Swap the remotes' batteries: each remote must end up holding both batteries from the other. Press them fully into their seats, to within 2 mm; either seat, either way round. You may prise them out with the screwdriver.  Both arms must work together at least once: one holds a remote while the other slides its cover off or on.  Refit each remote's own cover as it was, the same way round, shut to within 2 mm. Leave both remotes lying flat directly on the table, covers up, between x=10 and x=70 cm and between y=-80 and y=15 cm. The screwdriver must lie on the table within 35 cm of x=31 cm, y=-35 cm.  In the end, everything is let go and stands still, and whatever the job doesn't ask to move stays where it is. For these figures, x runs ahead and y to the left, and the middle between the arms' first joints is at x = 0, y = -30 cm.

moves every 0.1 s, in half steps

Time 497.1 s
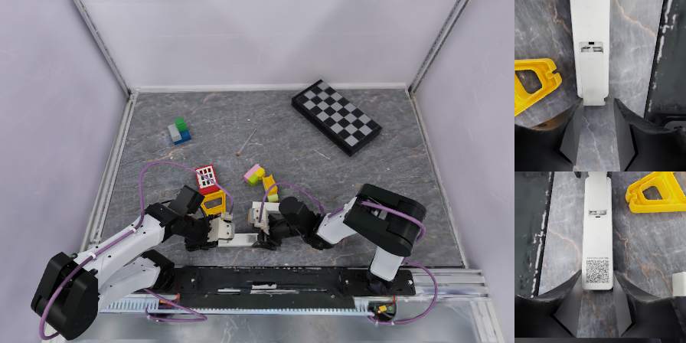C560 R488735324411545498499502600036 L456732323549587501499502400037

L509488518507500496500
L511488517507500496500
L511488517507500496500
L511488517507500496500
L511488517507500496500
L510488515507500496500
L507490514507500496500
L506490513505500497500
L505492511
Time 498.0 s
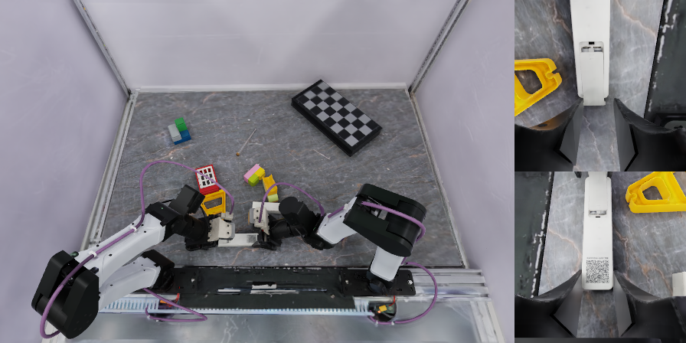C560 R488735324411545498499502600036 L456732323549587500499501400037

L507492510
L504496509
L504498507
L503498505
L503498505
L503498505
L503498505
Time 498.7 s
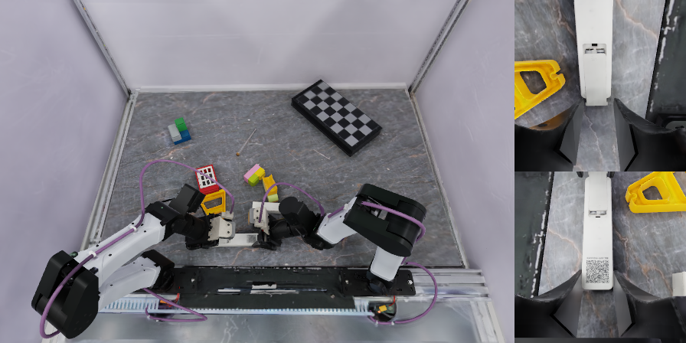C560 R488735324411545498499502600036 L457731324549587501499502400037

L502498504
hold
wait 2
L488502499498498501500
L476504501
L466506499495498503500
